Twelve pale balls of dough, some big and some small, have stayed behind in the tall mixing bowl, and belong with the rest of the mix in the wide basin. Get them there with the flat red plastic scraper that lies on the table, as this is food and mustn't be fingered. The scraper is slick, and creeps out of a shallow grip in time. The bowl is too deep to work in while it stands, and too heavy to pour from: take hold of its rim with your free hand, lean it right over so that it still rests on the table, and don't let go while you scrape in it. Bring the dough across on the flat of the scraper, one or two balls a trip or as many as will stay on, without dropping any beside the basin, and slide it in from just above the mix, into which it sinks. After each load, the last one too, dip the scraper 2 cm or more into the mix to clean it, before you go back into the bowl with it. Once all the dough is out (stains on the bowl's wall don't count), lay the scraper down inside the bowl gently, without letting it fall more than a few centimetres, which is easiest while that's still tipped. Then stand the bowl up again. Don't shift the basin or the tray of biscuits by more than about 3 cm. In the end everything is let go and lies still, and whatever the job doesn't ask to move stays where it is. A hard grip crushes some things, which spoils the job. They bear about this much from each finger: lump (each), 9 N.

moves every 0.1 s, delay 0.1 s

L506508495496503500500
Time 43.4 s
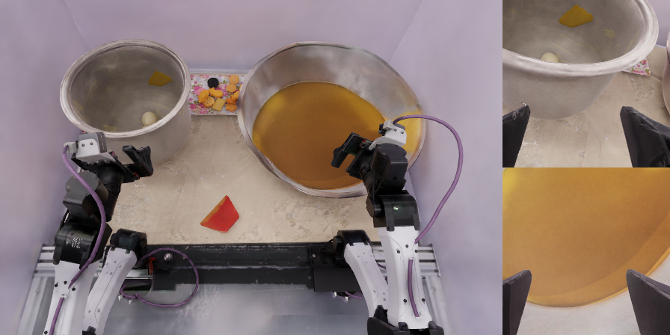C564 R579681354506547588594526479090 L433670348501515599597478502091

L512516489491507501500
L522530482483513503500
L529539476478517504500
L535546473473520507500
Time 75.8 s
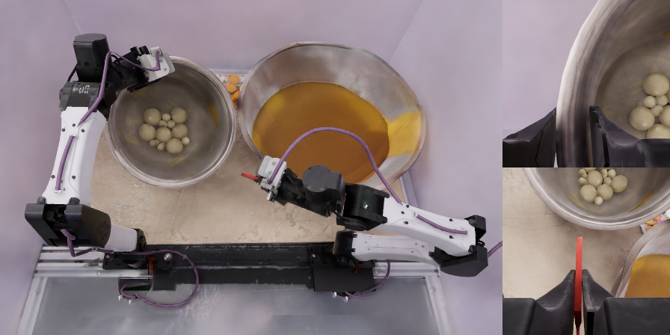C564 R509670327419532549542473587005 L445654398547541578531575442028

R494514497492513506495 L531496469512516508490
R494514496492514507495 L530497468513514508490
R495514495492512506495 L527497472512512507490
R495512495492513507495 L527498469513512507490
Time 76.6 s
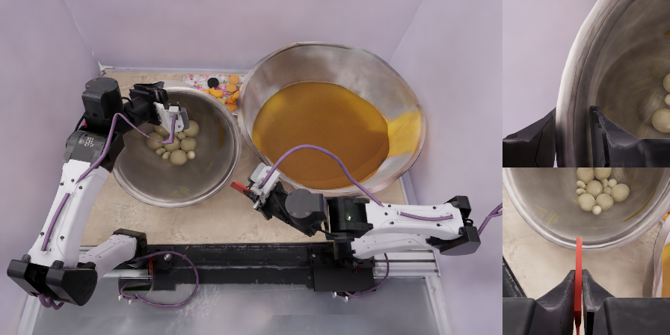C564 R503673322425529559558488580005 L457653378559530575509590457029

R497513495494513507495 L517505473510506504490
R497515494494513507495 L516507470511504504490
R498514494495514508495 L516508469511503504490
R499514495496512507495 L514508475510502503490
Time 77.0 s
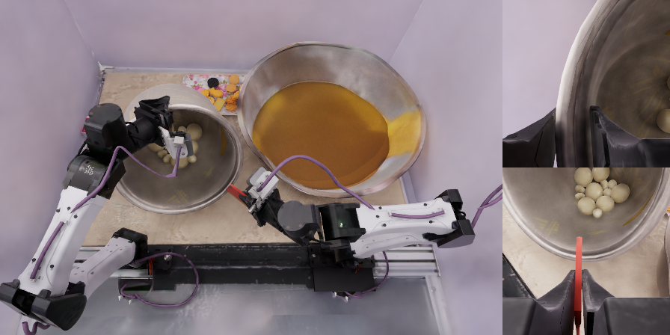C564 R501674319428526564566497575005 L461654367561523576503595468029

R499515493496513508495 L514510472510501504490
R498515493496514509495 L515510472509500503490
R499513494497512508495 L510507480508498501490
R500515493497513508495 L511510479505497501490
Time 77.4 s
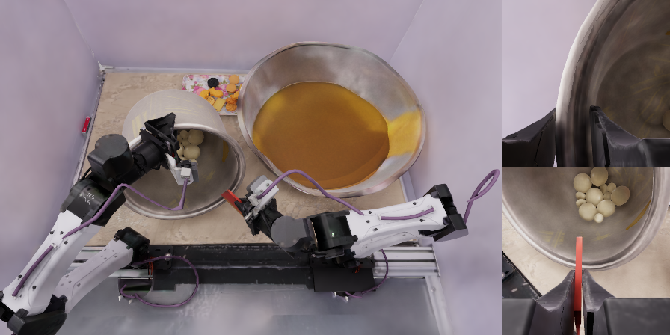C564 R498676315431522569571505570005 L466657355564518575496598480029

R501514493497514509495 L510509478502495498490
R502513494498511507495 L507506484501494497490
R503515495499510506495 L507509483500494497490
R505513498499510505495 L505509484498494496490
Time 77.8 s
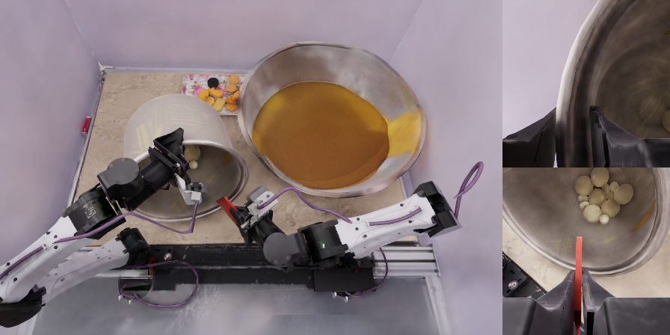C564 R497678312435518574576512564005 L469659349563515576493599486028

R504512497499509505495 L504510485498493496490
R504513497500508503495 L505510485497494496490
R505512499500507502495 L502508489497494495490
R506512500501506501495 L501507491497494494490
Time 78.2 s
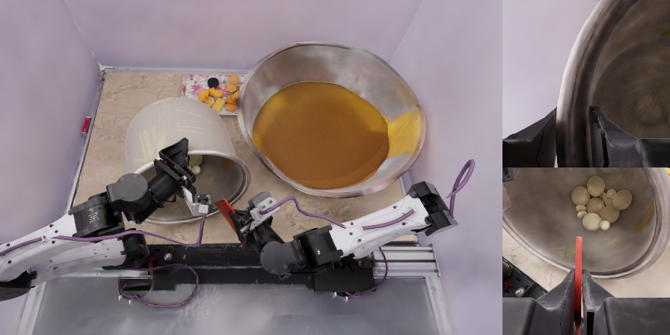C564 R496678310438515577578518559005 L472661344561514578491599489027

R506513500501504500495 L500506492497494494490
R506513500501504499495 L502507492497496495490
R506513500501503498495 L504508492497498496490
R505513501501503497495 L507508493492501495490
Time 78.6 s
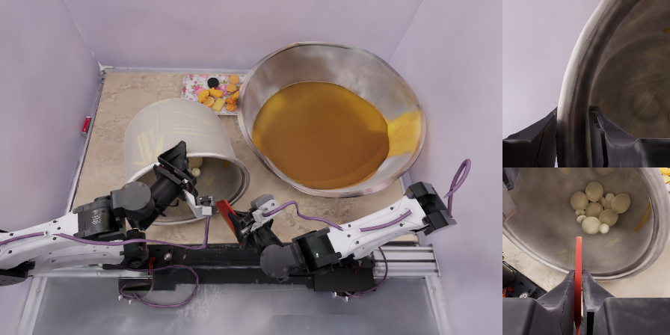C564 R496678310440513579579521557005 L470660343554511583495599490027

R505513501501502497495 L510509493486504493490
R505512501501502496495 L511509492480505491490
R506512501501502496495 L510509492474506488490
R505512501502502496495 L511509492470507486490
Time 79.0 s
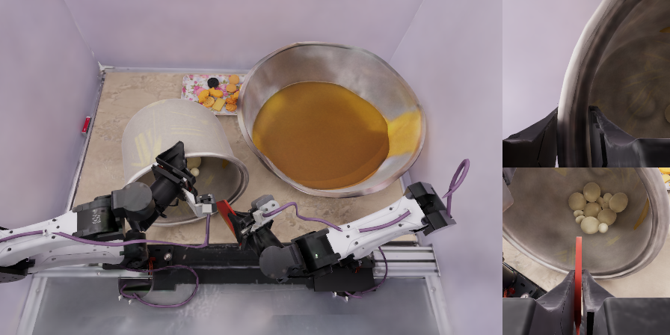C564 R496678310440513579580522556005 L469661343553516583498598482025

R505511501502501496495 L510509492467507484476
R504508502502501496495 L510510491469507484477
R502502501 L512511489471508486478
L513511486477508488479
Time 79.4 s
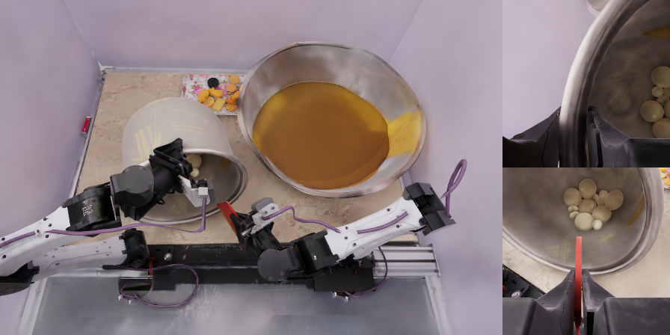C564 R497681310442514580581518556005 L468661345553526580505594466022

L515511484481508489479
R499498500 L515511484484508491490
R499497499 L514510485486507491490
R499497499 L513509486486506492490
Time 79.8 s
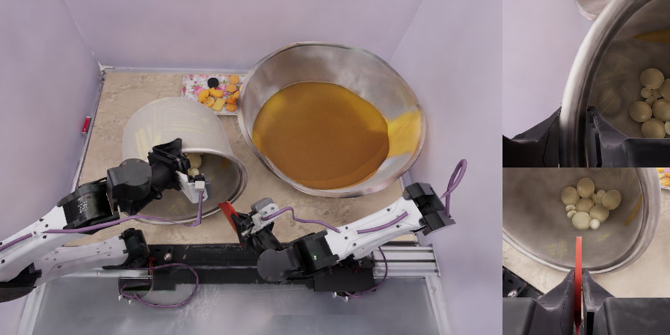C564 R498682310442514580581517556005 L468661345556531577507591459021

R499497499 L512509487487505492490
R499497500 L511508488488504492490
R499497500 L508507491490502493490
R499497500 L505505493492501493490
